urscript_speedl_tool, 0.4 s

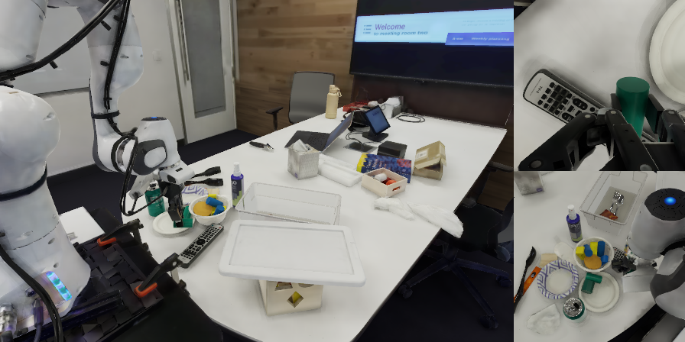R -257 549 748, 6 100 1, -15 0 99, 29. Camera 635, 0 44 90, 100 1 0

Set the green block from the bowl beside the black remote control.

speedl(in_tool([0.009, -0.008, 0.068, 0.00, -0.01, 0.00]), a=5)
rq_move(255)
